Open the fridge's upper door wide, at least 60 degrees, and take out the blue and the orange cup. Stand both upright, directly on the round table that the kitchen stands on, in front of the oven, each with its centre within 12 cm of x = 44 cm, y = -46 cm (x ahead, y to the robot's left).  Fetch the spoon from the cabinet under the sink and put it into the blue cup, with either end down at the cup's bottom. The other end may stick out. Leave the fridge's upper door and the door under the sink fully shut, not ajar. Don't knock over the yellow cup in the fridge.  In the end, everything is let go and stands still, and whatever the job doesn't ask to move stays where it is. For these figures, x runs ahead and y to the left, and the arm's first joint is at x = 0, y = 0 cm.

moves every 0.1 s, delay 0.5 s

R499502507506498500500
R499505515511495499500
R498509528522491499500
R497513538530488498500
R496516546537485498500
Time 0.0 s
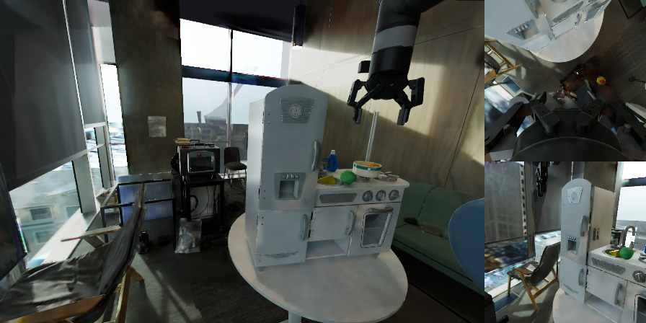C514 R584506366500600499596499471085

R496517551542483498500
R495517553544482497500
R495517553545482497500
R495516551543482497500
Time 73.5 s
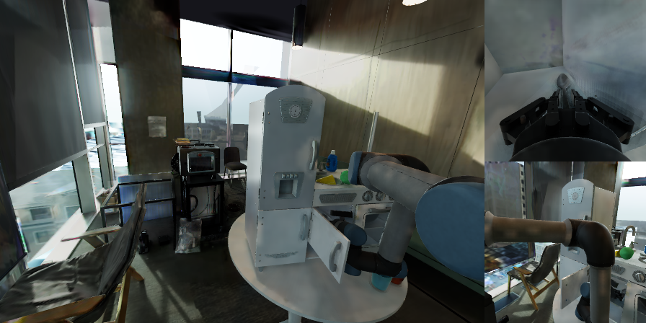C514 R626641480512538592599500487028

R501503498
R501503498
R501503498
R501503498
R501503498
R501503498499500500470
R501503498499500500470
R501503498499500500470
R501503498
R501503498499500500477
R501501497499500500491
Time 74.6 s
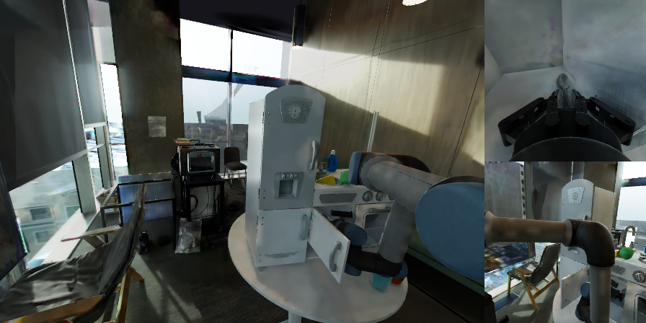C514 R626641480512538592599501487030

R500501497499500500492
R500501497499500500492
R500501497
R500501498
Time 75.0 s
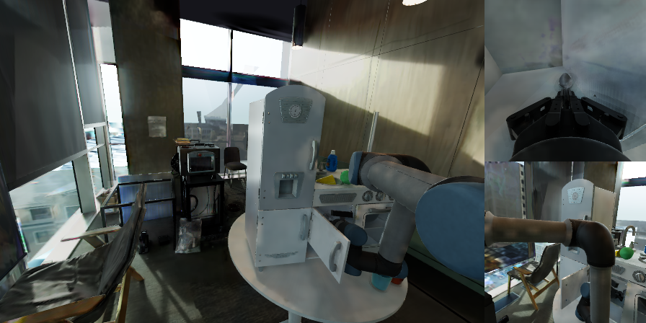C514 R626641480512537592599500487008

R500501498
R500501498
R500501498
R500501498
hold
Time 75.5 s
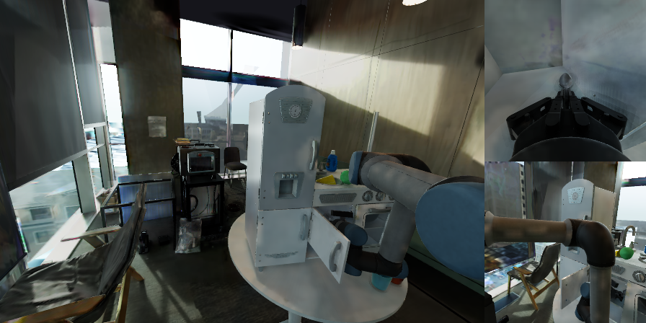C514 R626641479512538592599500487008

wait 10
R500495491
R499489484
R496488467
R495488453
R496487440499500500492
R498487432
R502485425497500500492
R506483421495500500492
R509481418494499501492
R511480416493499501492
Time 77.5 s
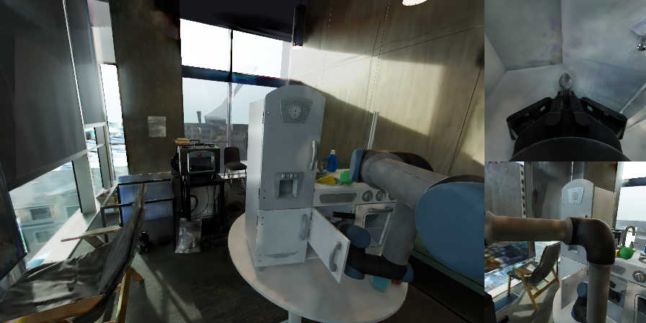C514 R625641472512539591599500486008

R517481415489500501492
R522482415485500502492
R534485429477501503492
R543488442469501504492
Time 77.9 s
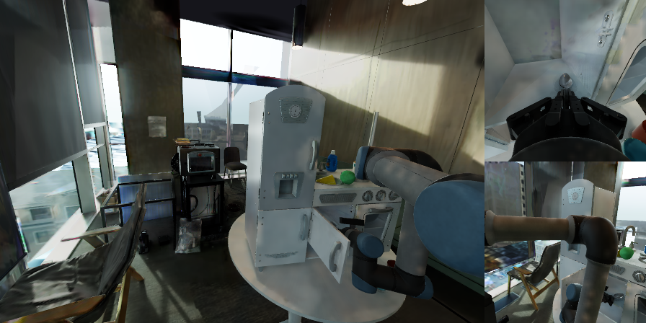C514 R625639454512542590599501486008

R550492458463501505492
R555495468459501506492
R555497475458501506492
R555498479458501506492
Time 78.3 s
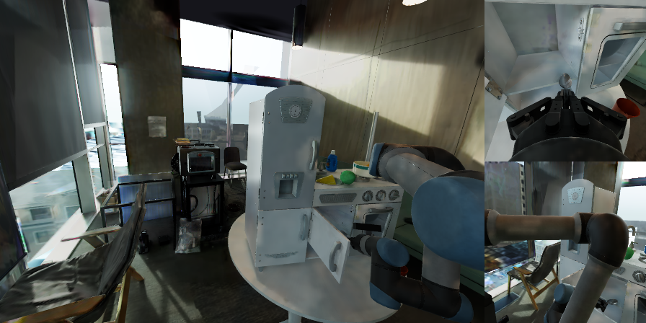C514 R629637433511551585599501486008

R555497481459501506492
R554497483459501506492
R554497484460501506492
R554497486460501506492
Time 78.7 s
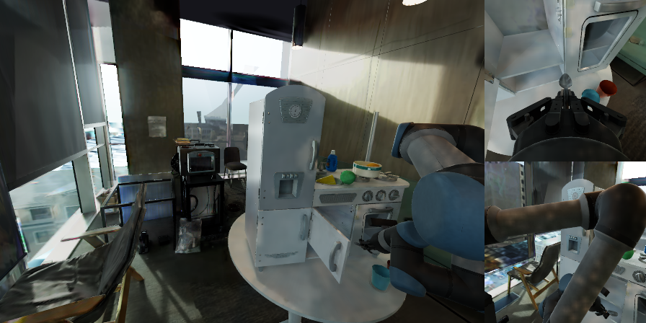C514 R640636422510574566599500485008

R544505493468501504492
R534513500476501503492
R522511504485500501492
R514508506492500500492
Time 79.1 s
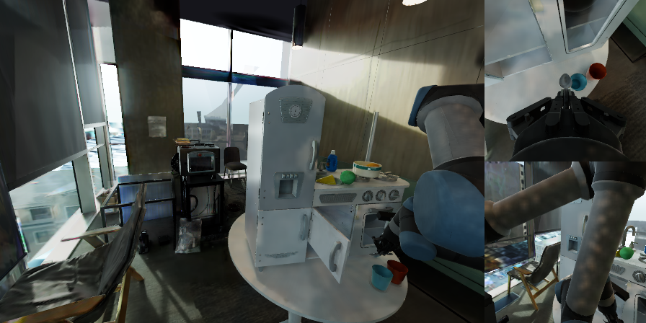C514 R653637417505593536599501484008

R508504505496500500492
R505501504
R503499504
R502498503
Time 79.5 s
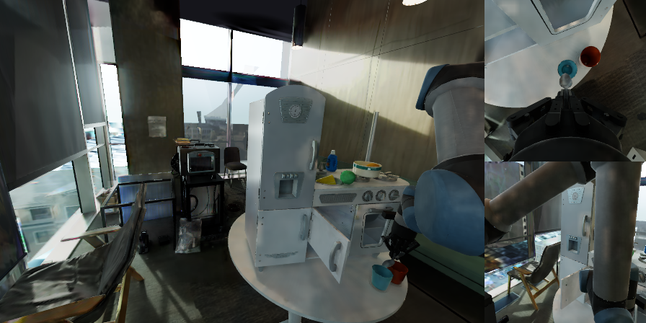C514 R663640414501600507599500483008

R502498503
R501498502
R501498502
hold
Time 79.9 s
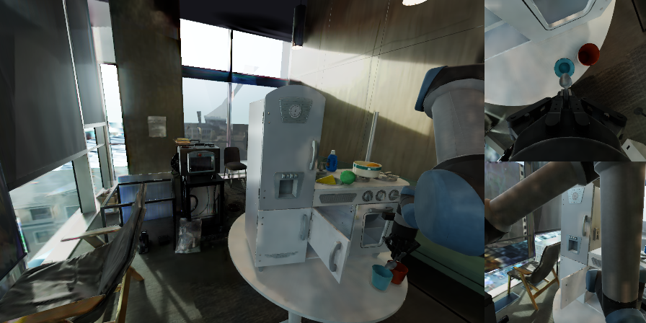C514 R665641414500600502599500483008

hold
hold
R499509505502500499492
R497518508
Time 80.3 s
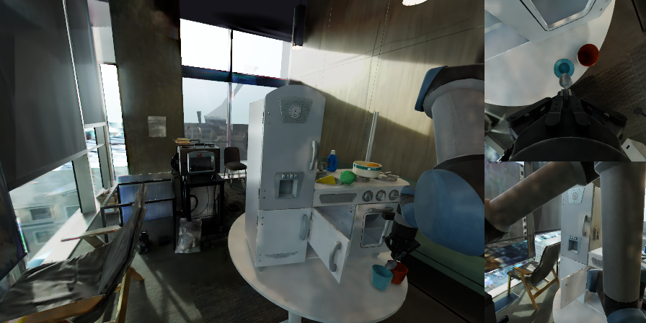C514 R666641415501600502599500483008

R498533511
R498545512
R499553512
R499557511
R499552509
R499546507
R499538505
R499532503
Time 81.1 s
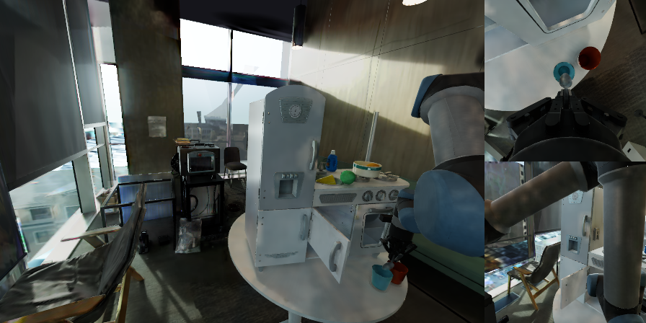C514 R666647418502600504598499483008

R498523502
R498516500
R498511499
R498507498
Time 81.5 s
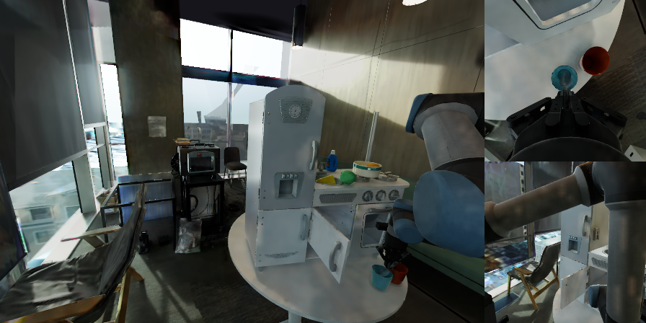C514 R666659421502600504598499483008

R498506498
R498504498
R498503498
R499501499
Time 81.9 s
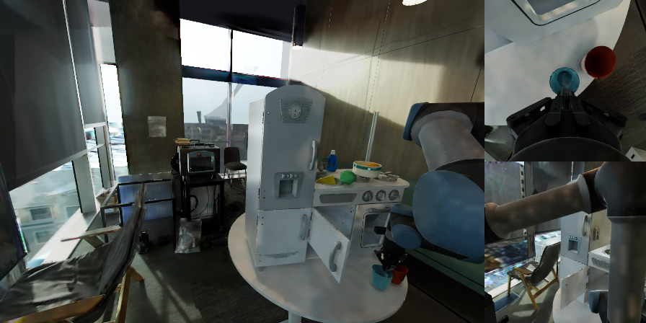C514 R666664422502600504598499483008

hold
hold
hold
R500499500501500500522
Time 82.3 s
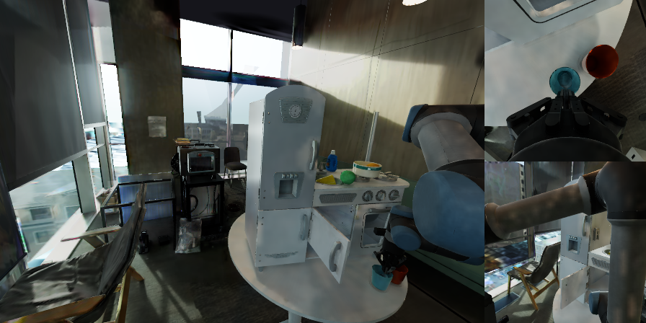C514 R666665422502600503598499483008

R500499500501500500522
R500499500500500500522
R500499499500500500522
R501500499500500500519
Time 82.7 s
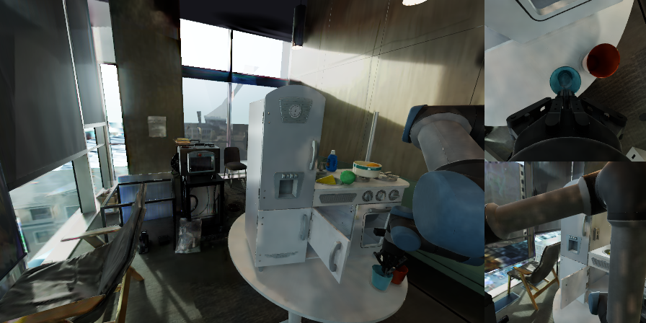C514 R666666421501600503599499483008

hold
hold
hold
hold
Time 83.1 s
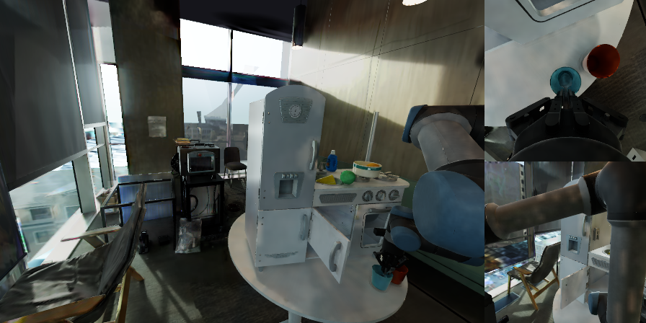C514 R666666422501600504599499483018

hold
hold
hold
hold
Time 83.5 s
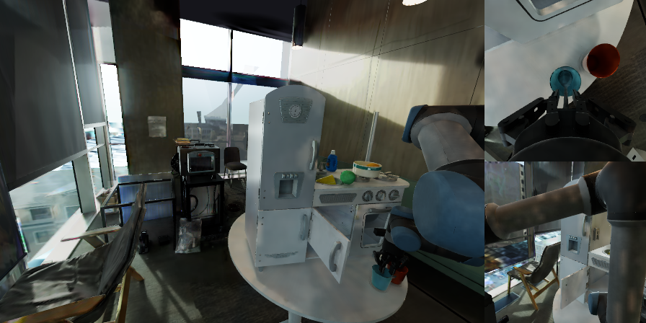C514 R666666421501600504599499483030

R499487498
R499474496
R494455492501499500500
R490440490501498500500
R477428488503495500500
R466421488505492500500
R453417489508489500500
R444415490510487500500
R437415491512488499500
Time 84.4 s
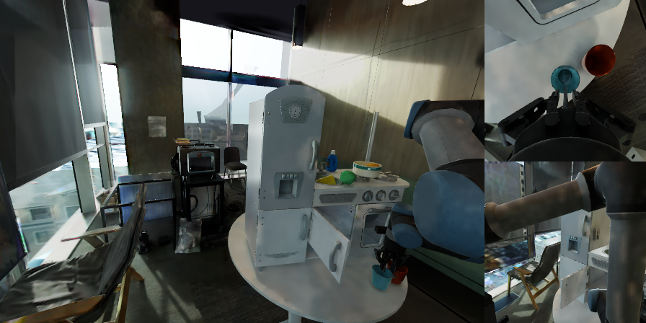C514 R665661420501600504599499483030

R432416492513490499500
R427420493515494498500
R423423494517498498500
R418427495519504498500
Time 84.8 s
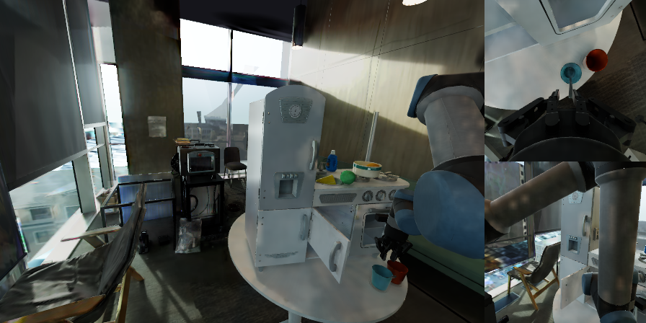C514 R659643418501600508599500488030

R415430496521508498500
R412434496522512498500
R410436496523514498500
R406446494522516498500
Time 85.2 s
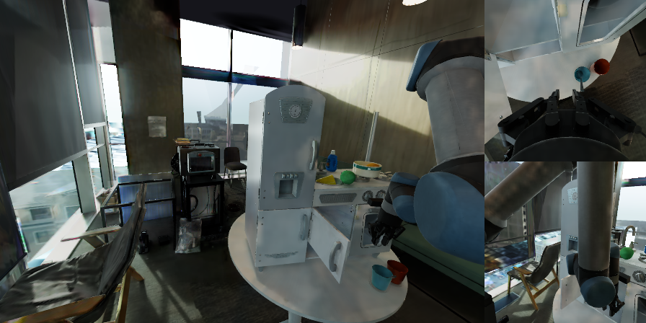C514 R643623416501598518600500497030

R403454491520518498500
R400469488517519498500
R397481485514519498500
R409505485511517498500
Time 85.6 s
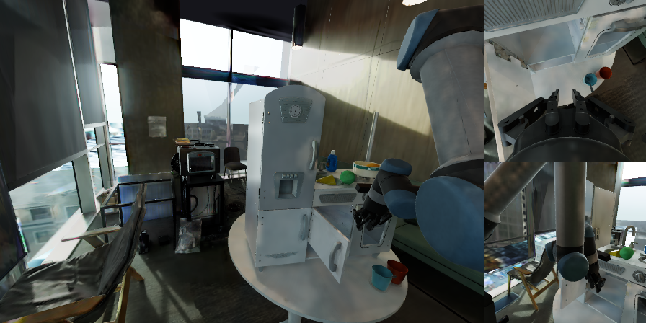C514 R623606415505594534600498491030

R421526486508514499500
R446545490506510499500
R467559493504506500500
R495551496504499499500
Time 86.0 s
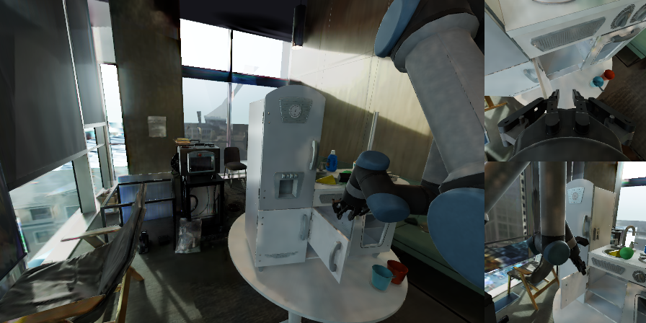C514 R600595413512587548597499477030

R518540498505494498500
R534526501506490498500
R544514504507487498500
R548508508508486498500
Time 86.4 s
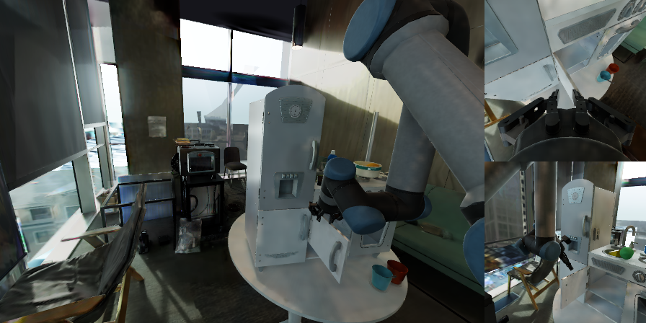C514 R581599410520583552594500465030

R550504512508485498500
R549502516508485498500
R548501520508484498500
R546501524508484498500
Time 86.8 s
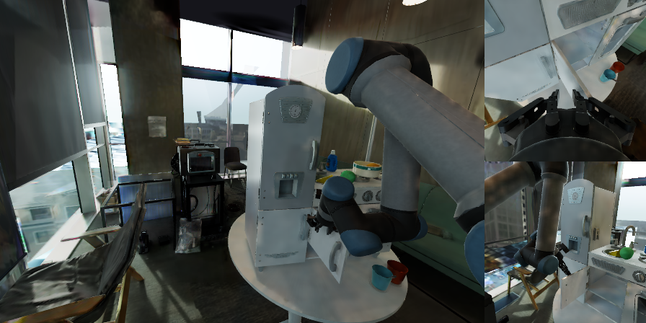C514 R583609410519581556595500468030

R544501528508484498500
R541501533508484499500
R538501537509485499500
R534501541509484500500
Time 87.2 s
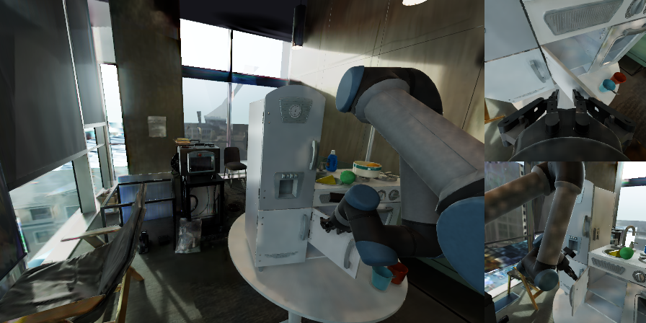C514 R595610413513576563598501480030

R531501543509484500500
R526501546509484500500
R522501548509484500500
R517502548508485501500
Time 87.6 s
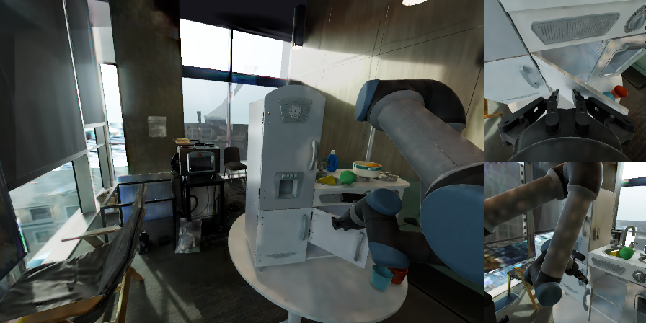C514 R605610419505572569600500493030

R513502546508486501500
R508502540506488501500
R505502534505490501500
R502502526504492501500
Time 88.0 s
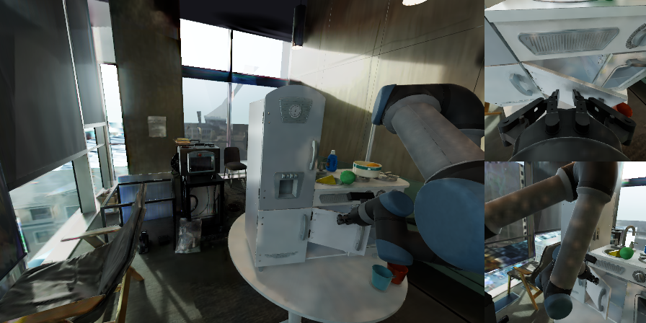C514 R613610430495566575600500506030

R501502521503493501500
R500502514502495501500
R500503509501497501500
R500503504
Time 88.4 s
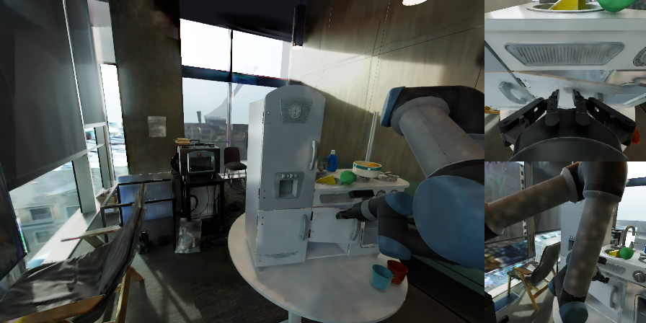C514 R616610441486561578598500518030

R500503502
R500503501
R500503501
R500503500
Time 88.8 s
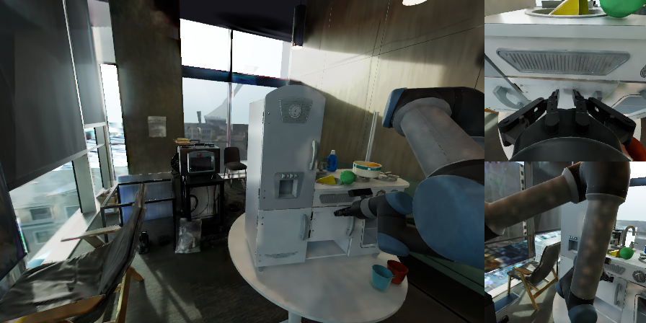C514 R617609446481558579597500524030

R500503500
R499503500
R499503500
R499503500
R500502500
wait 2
R500499495500500500540
R501498489500500500540
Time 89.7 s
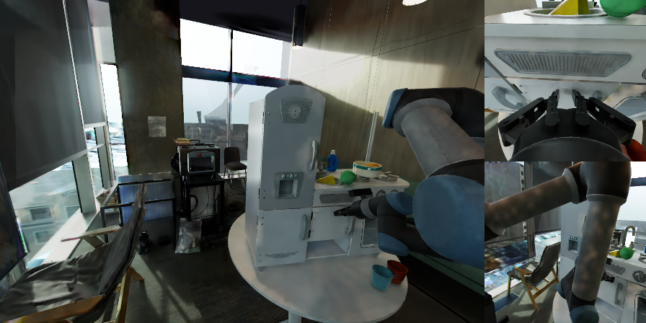C514 R617610447480558579597500525030

R504489474500500500540
R507481460500500500540
R510471445500500500540
R512463434500500500533
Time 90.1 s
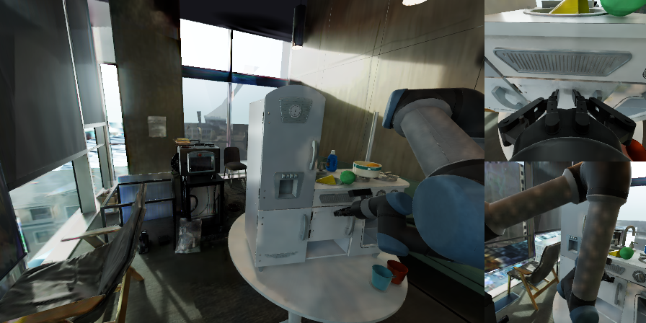C514 R617610447480558579597500525030

R512464438501500500518
R510467444501500500515
R507475461501500499512
R504483475
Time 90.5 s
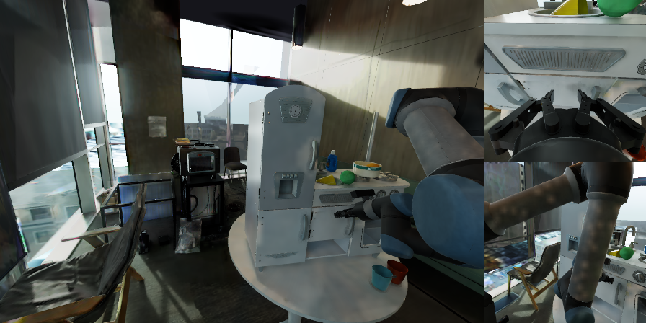C514 R618608442480558579597500525059

R502489487
R501493494
R501495497
R501496499
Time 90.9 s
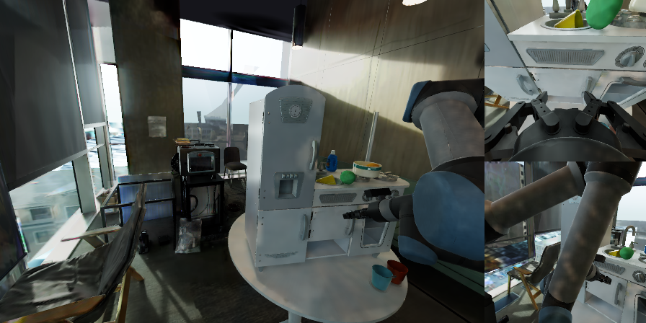C514 R620601427479558578597501525083

R500496499
R500497500
hold
hold
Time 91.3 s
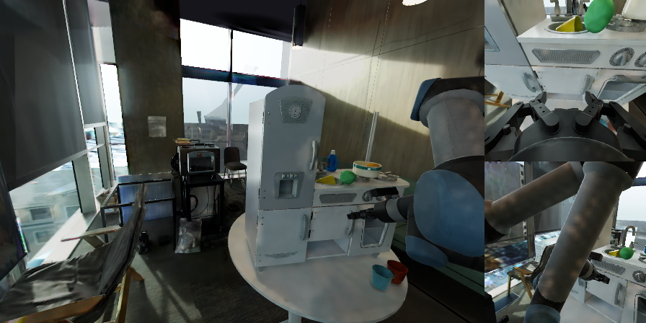C514 R621599423480558579597500525085

hold
hold
hold
hold
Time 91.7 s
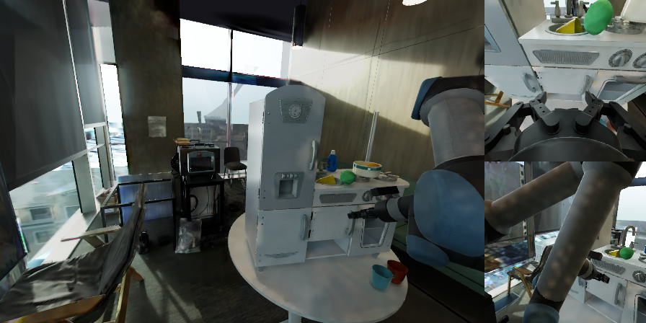C514 R621598422480558579597500525085

hold
hold
hold
hold
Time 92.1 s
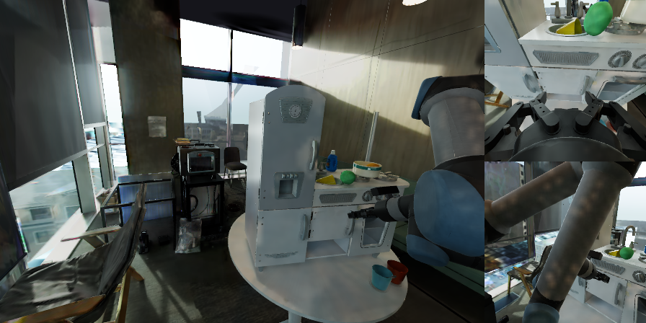C514 R621597422480558579597499525085

hold
hold
hold
hold
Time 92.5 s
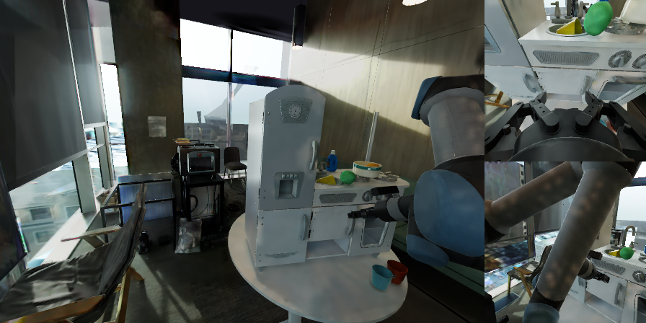C514 R621597422480558579597500525085

hold
hold
hold
hold
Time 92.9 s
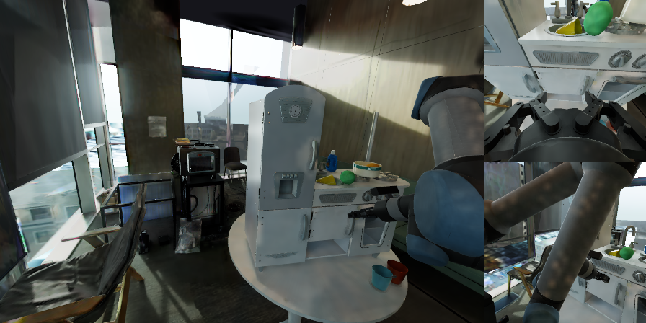C514 R621597422480558579597500525085

done
